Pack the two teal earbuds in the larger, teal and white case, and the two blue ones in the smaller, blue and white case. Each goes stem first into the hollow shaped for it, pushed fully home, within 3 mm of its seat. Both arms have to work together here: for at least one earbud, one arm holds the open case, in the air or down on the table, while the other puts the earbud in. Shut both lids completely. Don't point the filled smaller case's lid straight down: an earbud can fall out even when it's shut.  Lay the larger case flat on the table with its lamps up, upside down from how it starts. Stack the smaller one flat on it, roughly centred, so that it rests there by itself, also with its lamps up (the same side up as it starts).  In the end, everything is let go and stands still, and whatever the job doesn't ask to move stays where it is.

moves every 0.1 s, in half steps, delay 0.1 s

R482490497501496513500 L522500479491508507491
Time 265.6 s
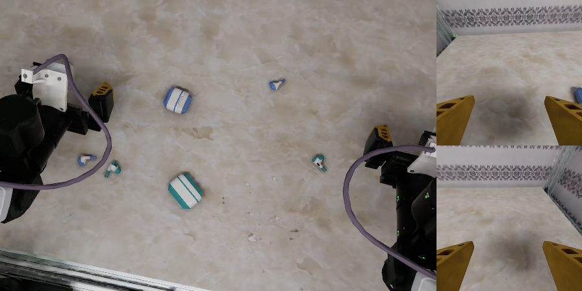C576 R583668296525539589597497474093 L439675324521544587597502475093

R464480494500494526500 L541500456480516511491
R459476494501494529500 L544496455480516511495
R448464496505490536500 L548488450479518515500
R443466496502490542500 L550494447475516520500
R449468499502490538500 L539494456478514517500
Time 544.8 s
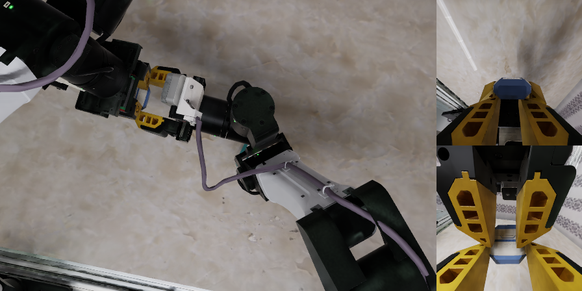C576 R469652307404497527527484595044 L472648305529596506528486595021

L475484507
L471482508
L466482510
L461480512
L454484514504496500500
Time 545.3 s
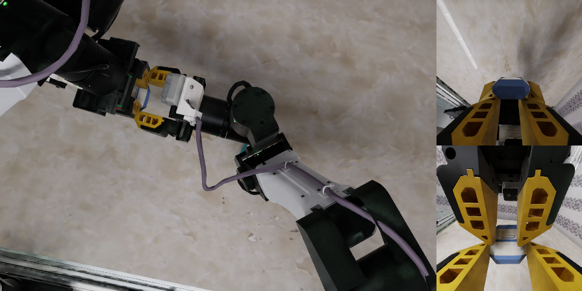C576 R469652307404497527527484595044 L472648305532595504529486595021

L448486516506494502500
L444490516507494505500
L442496515507494509500
R500494500 L442496515506494511500
R500490500 L447498513506496511500
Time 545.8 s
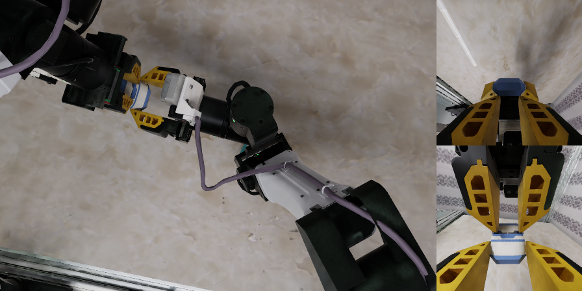C576 R469653307404498527527485595044 L469647307535593505528485595021

R499488497 L449488508504496510500
R497490497 L454476501502498505500
R497494497 L468472494
R497496497 L476472490
R499496497 L482472491
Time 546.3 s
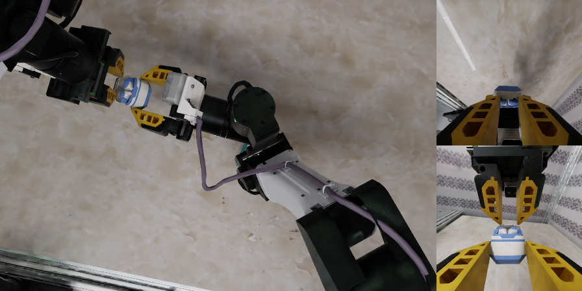C576 R469652308404497528528484595044 L462647309531595507527484595021

L487472490
L488470493
L488470493
L490472494
L493476495
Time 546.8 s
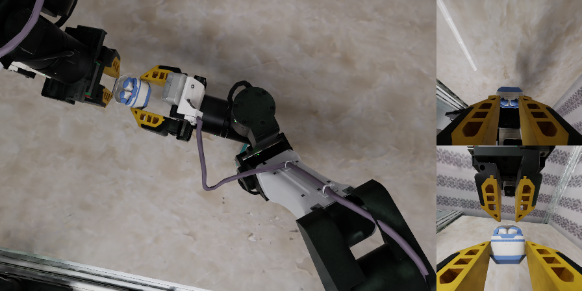C576 R469652307404496527528484595044 L461646309530595506527485595021

L496484494
L498494499
L500500500
hold
hold
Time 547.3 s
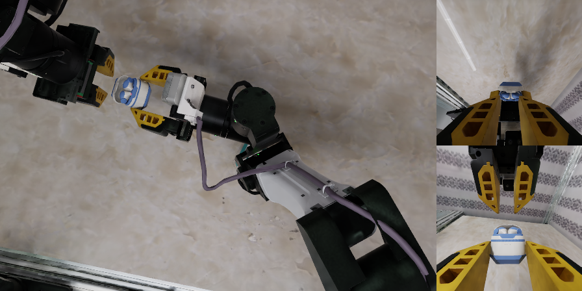C576 R469652307404496527527484595044 L460644308531595508527484595021

hold
hold
hold
hold
hold
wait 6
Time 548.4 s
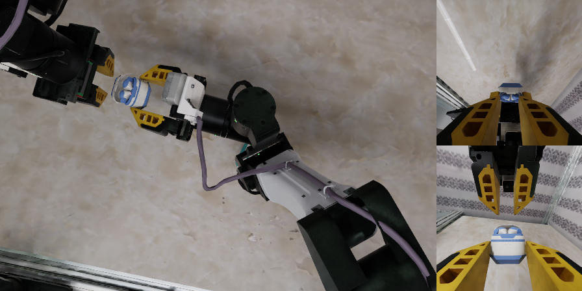C576 R469651307404496527527483595044 L460644308531595508527484595021

hold
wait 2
L508504501500500500495
L514506502500500500495
L517506500
L521506502
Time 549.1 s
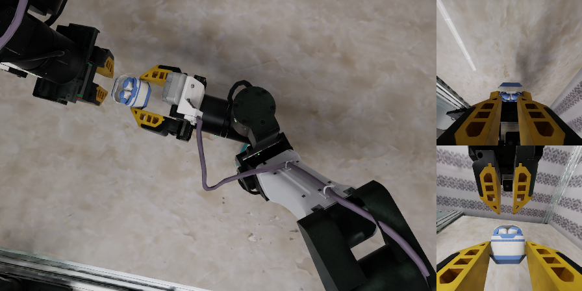C576 R469651307404497527527484595044 L460644308531595508527484595017

L525508502
L527510502
L522510505
L515510506
L511510509
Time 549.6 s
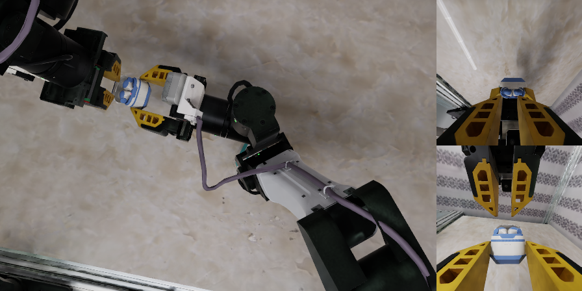C576 R469651307404497527527484595044 L463644306531595507527484595017

L509510510
L509510510
L510510508
L510510508
L508508507
L504506506
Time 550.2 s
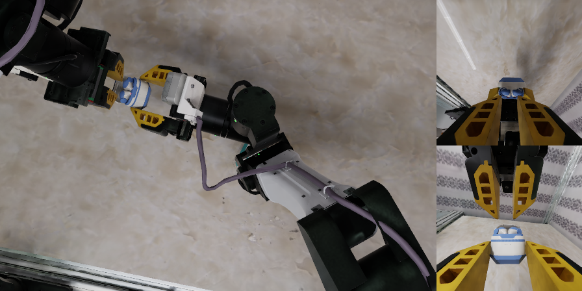C576 R469651307404497527527484595044 L464645307531595507527485595017

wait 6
L503502499
L505504498
L507506499
L508508497
L505510498
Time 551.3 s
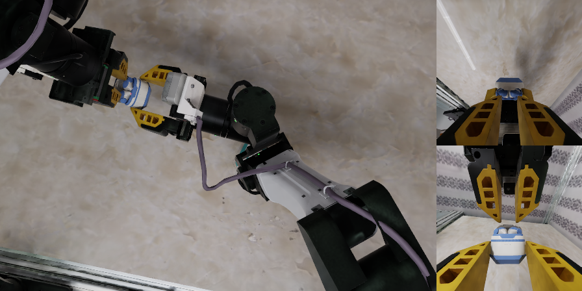C576 R469651307404497527527484595044 L465645308531595508527484595017

L503512497
L501514496
L501516496
L500516494
L499516493
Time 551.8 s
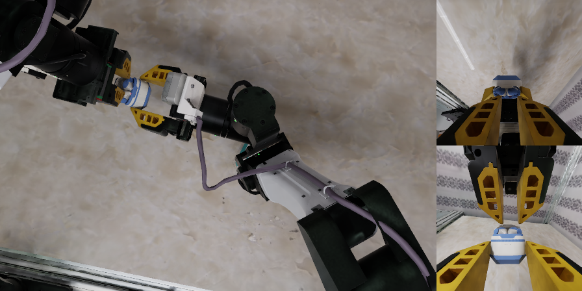C576 R469651307404497527527484595044 L466645308532594509526482595017

L499516493
L497516492
L497516492
L497516492
L496514494
L497508497
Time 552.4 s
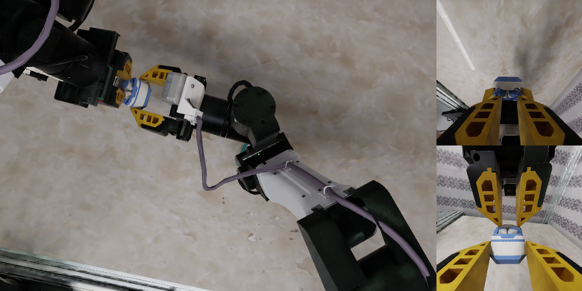C576 R469651307404497527527484595044 L466646308531595508526484595017

L499504497
L499504497
L499504497
hold
hold
hold
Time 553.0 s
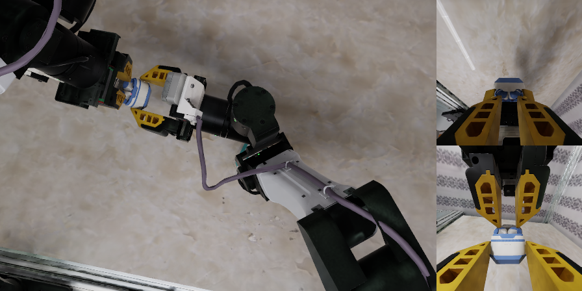C576 R469652307404497527527484595044 L466647308531595508526484595017

L501504498
L501506498
L501508498
L502510501
R500494500 L502506501
R499492502 L502504501
R499490502
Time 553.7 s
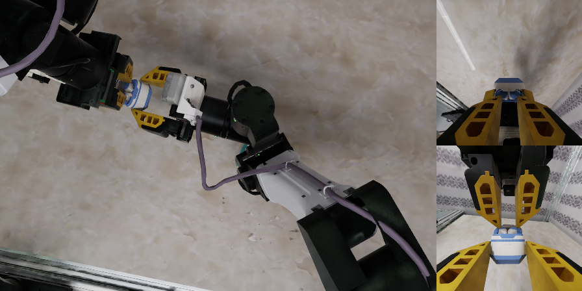C576 R469653307404498527527486595044 L466648308531595508526484595017

R499492502 L501504498
R499490502 L501504498
R499490502 L501504498
R499490502
R499490502
R499490502
R499490502
R498490499
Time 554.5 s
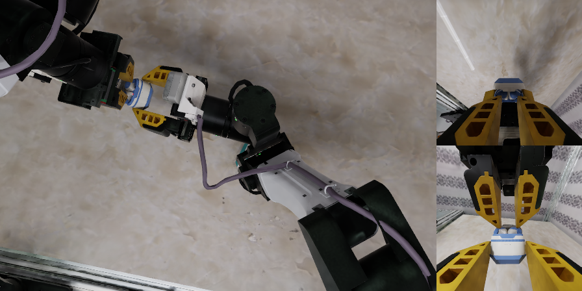C576 R470653308404498528528486595044 L467648308531595508526483595017

R498490499
R498490499
R498490499 L494494498499500502506
R498492499 L490486498499500502506
R498490499 L479472498499500502505
R499492502 L468460498
R528486494 L476456501497502492500
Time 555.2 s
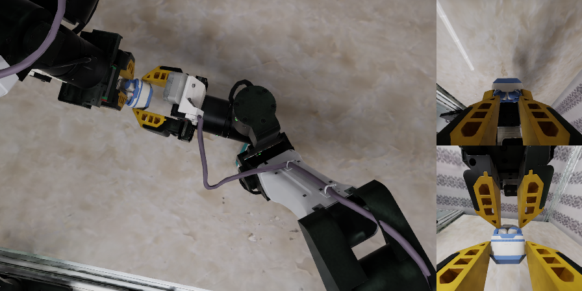C576 R469652308404498527527485595044 L467647308531595509526483595023

R556488488 L483458504493504484500
R579492480 L493460508492506477500
R596492476491500496490 L511464511492510471500
R598502475485500494490 L527464513493512465500
R591524472476498490490 L536464512494512461500
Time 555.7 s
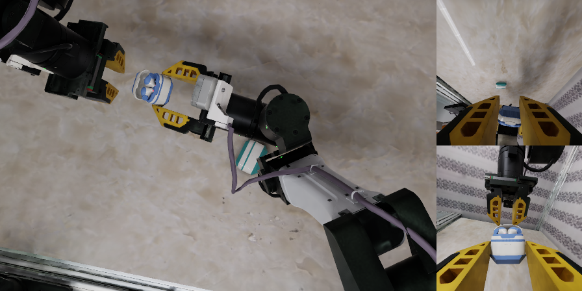C576 R480643306405489528530474592044 L464645310538592504526486596023

R587534483470496490490 L541462516496512457500
R583532497467496491490 L543458522497512454500
R574532504465496490490 L543456526499510454500
R539534526463496491490 L544454531502510453500
R503532546461496491490 L546452531504510452500
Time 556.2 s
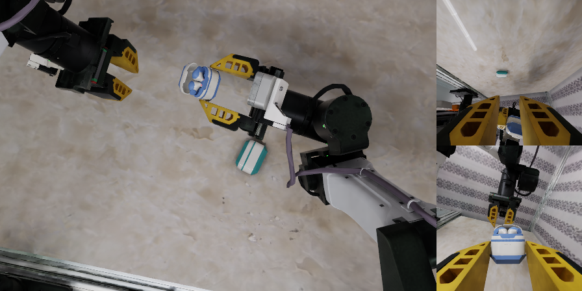C576 R497636306405487528531468590044 L470646310554584493527491596023

R480532570460496492490 L547450534504510452500
R483558558452498491490 L552448538505510446500
R488598536442500489490 L554448541502510441500
R492622520436498487490 L557450540501510438500
R493618517438500488490 L558450538502510441500
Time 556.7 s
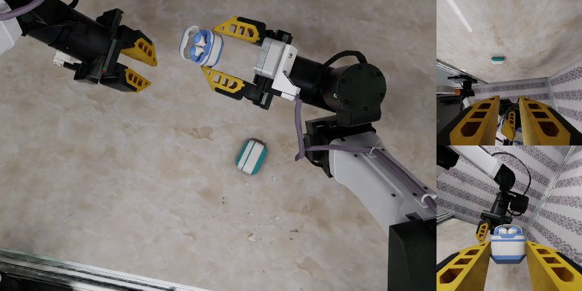C576 R497626313405484526530461587044 L478647314573567484528491595023

R493614517440500489490 L550448535506510447500
R494612515442500489490 L543450528510506459500
R495604513445500491490 L534454522513504468500
R498586510452500491490 L529460518512504475500
R500562506462500493490 L525468512508502480500
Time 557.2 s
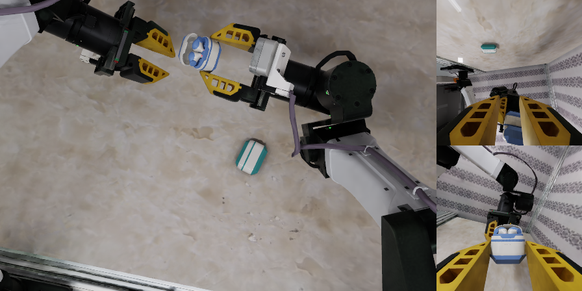C576 R496633314404488527529470591044 L483647317582555483529487595023

R500542506471500492490 L526476506505502483500
R500532504476500495490 L525482503504502484500
R500526504483500495490 L524480505504502484500
R499516502488500497490 L519474507504502484500
R500510500493500497490 L514470508503502486500
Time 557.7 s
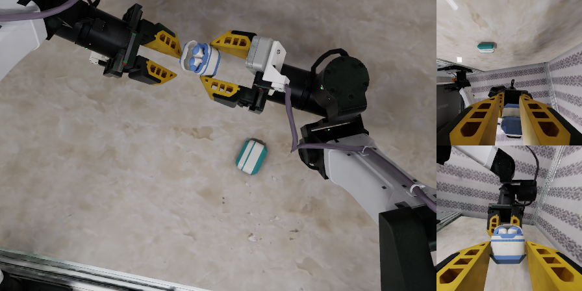C576 R496639315404494528529481594044 L486649317583553483529486595023

R500504500 L510468506503502486500
L509468506503502486500
R500494500 L509470506503502486500
R501492498 L509470504503502486500
R501490498 L507472505503502488500
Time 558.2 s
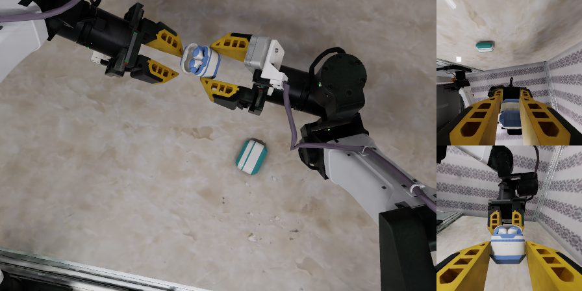C576 R496641315404497528528486595044 L487648318584552483528485595023

R501490498 L505476504504502491500
R501492498 L502480505504502495500
R501492498 L501484507
R501492498 L500488506
R501492498
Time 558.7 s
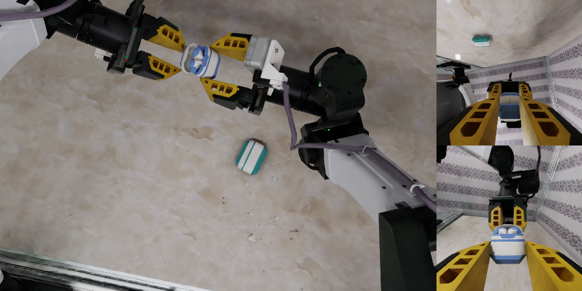C576 R496641315404497528528485595044 L488645318586548483529483594023

R500492500
R500492500
R500492500 L503500497495500496495
R500492500 L509498495490498492495
R501492498 L504490495490498494494
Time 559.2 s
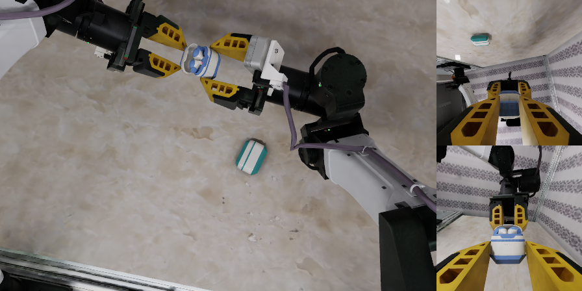C576 R496641315404497528528485595044 L488644318586547483529482594020

R500492500 L500486496491498496495
R500492500 L496480494492498499500
R500492500 L499472493
R500492500 L503470488494500500500
R500492500 L504468484491500501500
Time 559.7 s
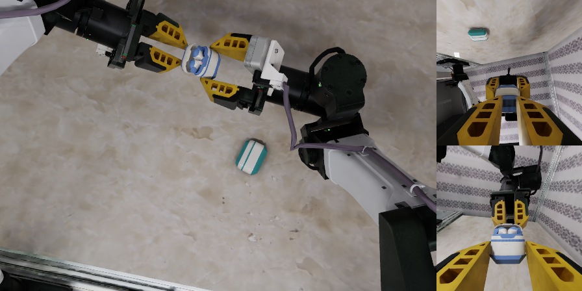C576 R496641315404497528528485595044 L489641319588545482528481594015

R500492500 L509470482491498501500
R500492500 L512472481491498501500
R500492500 L515478478491498501500
R500494500 L517476479
R500494500 L513476484
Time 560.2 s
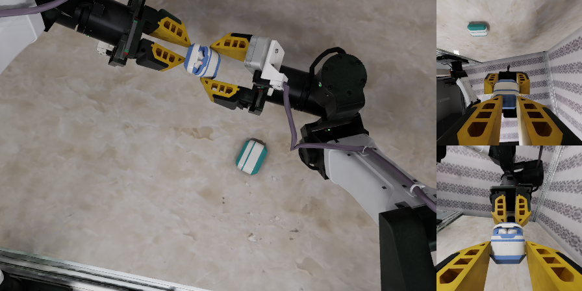C576 R496641315404497528528485595044 L490639318588545482528485595015

R500494500 L511476483
R500494500 L511478483
R500494500 L511478483
R500494500 L511478483
R500494500 L512478481
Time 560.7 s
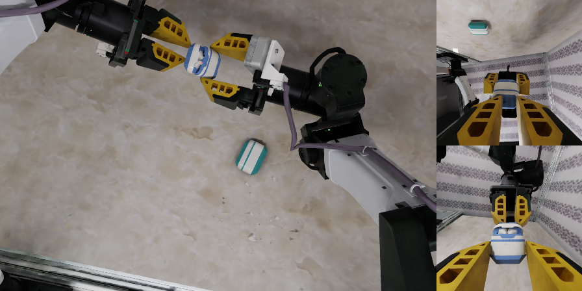C576 R496641315404497528528484595044 L490639318588545482526487596015

R500494500 L509478482
R500496500 L508482486
L500492496
R499510504
R499512504
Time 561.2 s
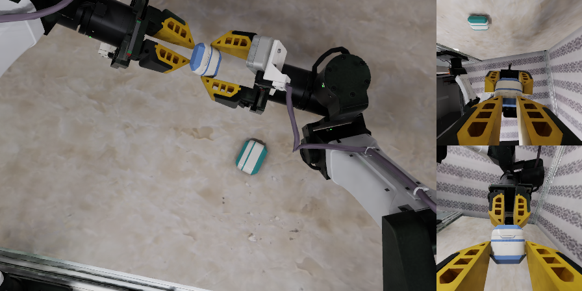C576 R496639315404495528528482594044 L492636316588544481527486595015

R499514504
R499512504
R499512504 L485488500
R499512504 L473472502
R516530487487504488490 L454460503500498500500
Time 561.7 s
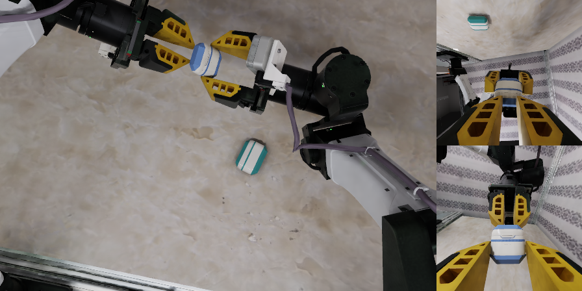C576 R496639315404495528528482594044 L491636316588544481527486595015

R535548471481508477490 L434450504500494500500
R536546469481508477490 L438462503500492500500
R543542463483510474490 L424470502497486501500
R555550466482512471490 L415476496498482499500
R555558464479512472490 L417486492496482500500
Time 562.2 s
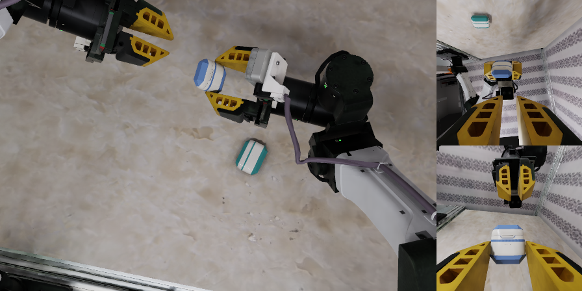C576 R499643310405507529528485595044 L484628316589544485524483596015

R560566457476512469490 L439498495495486502500
R563574450473512465490 L468504500495492502500
R553564454477510471490 L482512501493496501500
R556566452476510469490 L486512503493498501500
R559572444475510466490 L485510505495498502500
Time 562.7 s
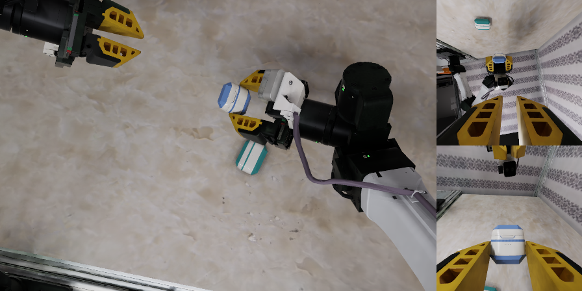C576 R508651304410527535534490594044 L476626315590544492518482597015

R553562450476508473490 L485510505495498502500
R557562445475508471490 L488510502495498502500
R559566440474508468490 L490508504
R550558445476506473490 L493508506
R551558443476508475490 L496506505
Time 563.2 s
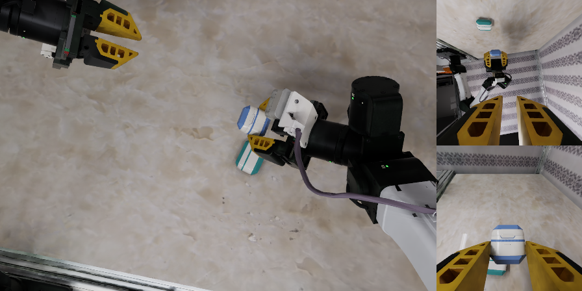C576 R516660297420547536538493592044 L475626314589544491517484597015

R548556444476508475490 L499506504
R551554443476508475490 L500506504
R540540454481504484490 L500504504
R534534458482504486490 L500504504
R530534458484504487490 L500506504
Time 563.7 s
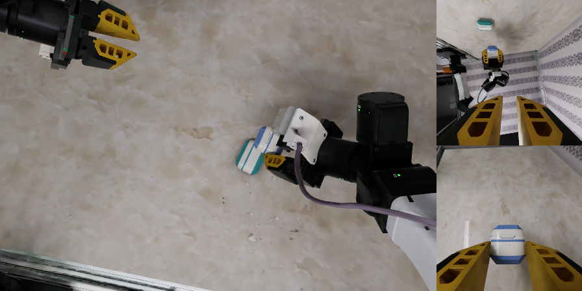C576 R523667291429562535541496591044 L474626314589544491517484597015

R528532457483504489490 L500504504
R526528461487502490490
R525524465486502492490
R525522465488502493490
R523522464487504495490
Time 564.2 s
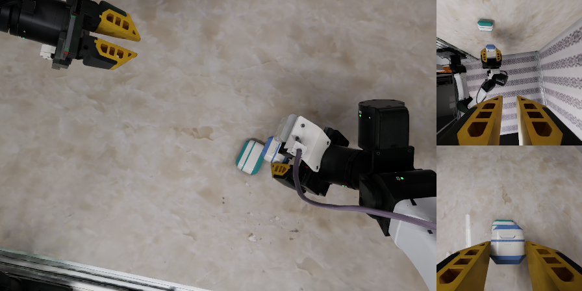C576 R527670288435569533542497591044 L474627315589544491517485597015

R521520463487504495490
R518518466489502496490
R514516471490502498490
R512512475491500501490
R510510476491500501490
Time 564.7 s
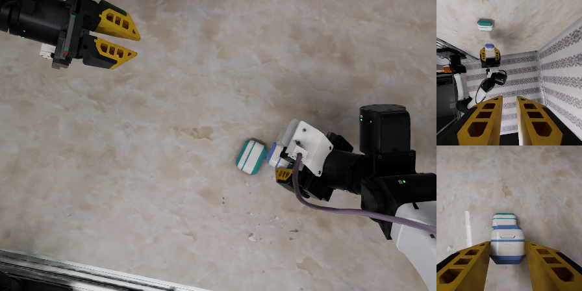C576 R529672286439572532544497590044 L474627315589544491517485597015

R510510476490500503490
R507508477492500503490
R506506481492500503490
R500504485
R497498492
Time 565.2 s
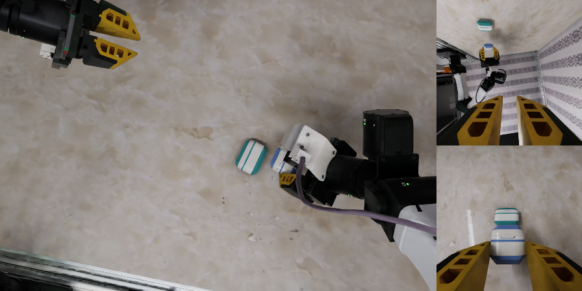C576 R530674284439574530544500590044 L474627315589544491517485597015

R495498496
R495496496
R496498499
hold
hold
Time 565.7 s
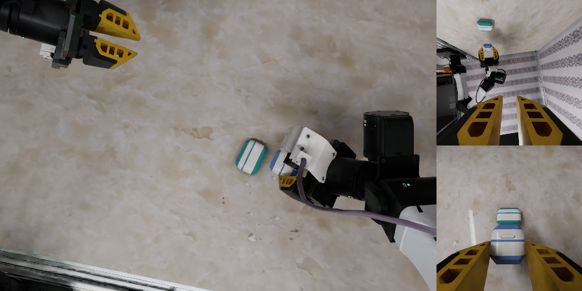C576 R530673283438573529544501590044 L474627315589544491517485597015

hold
hold
R474510516
R453518526
R441524539
R456524540
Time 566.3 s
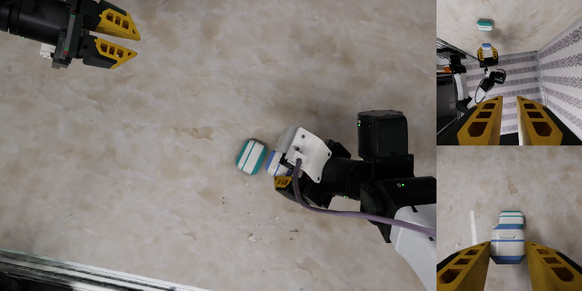C576 R526674283437572527542503591044 L474627315589544491517485597015

R467522549505508498490
R473516556510510497490
R468516558510508496490
R472516553510508497490
R482516549510508497490
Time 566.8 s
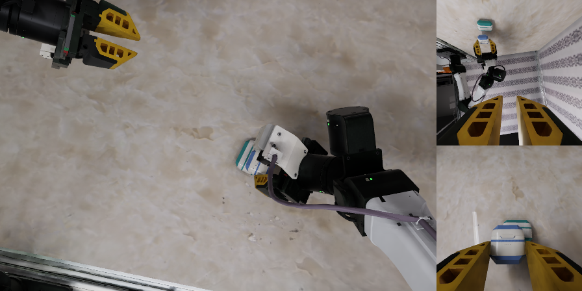C576 R520679285436573525541505591044 L474627315589544491517485597015

R489518543510508497490
R493522538509508495490
R493524534507506494490
R494526530506506496490
R494530526504506495490
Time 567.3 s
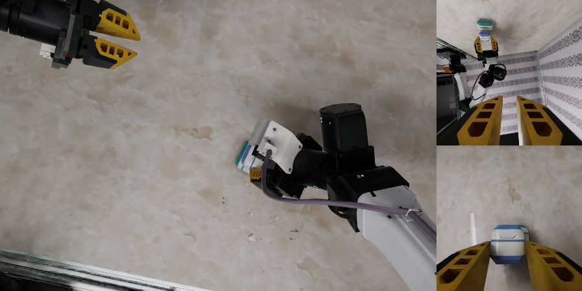C576 R518681288436572527542504590044 L474627315589544491517485597015

R495526524504506495490
R496524520504506495490
R497522518504504495490
R498522516502504494490
R497524514502504494490
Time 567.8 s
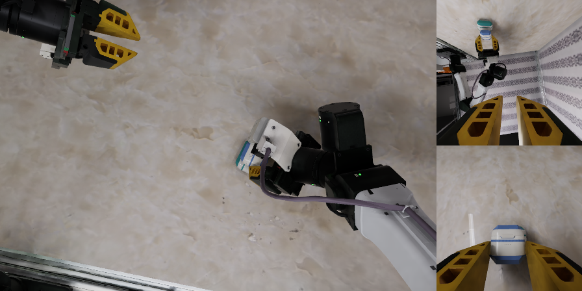C576 R518681289436571529543502590044 L474627315589544491517485597015

R497522514502504494490
R497518512501504496490
R500508511
R501504507
R500500504
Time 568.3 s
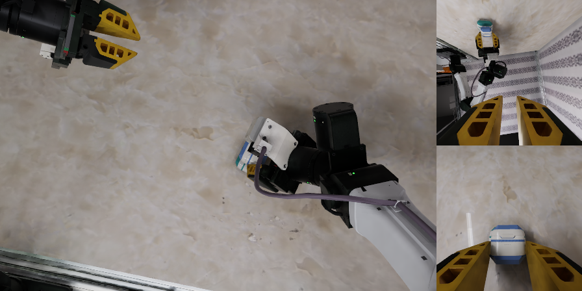C576 R518684290438572530544501590044 L474627315589544491517485597015

hold
hold
hold
R498500499498500499527
R498500499498500499527
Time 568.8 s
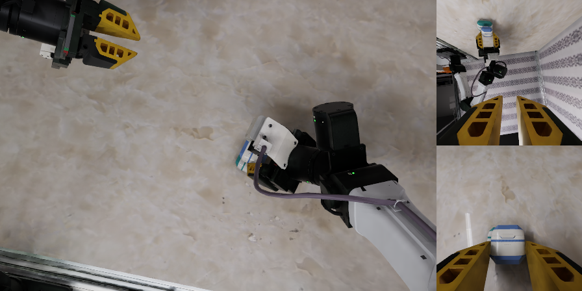C576 R518684291438572531545500589045 L474627315589544491517485597015

R498500499500500500523
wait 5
R510478496
R521454491
R529434486
R533412483
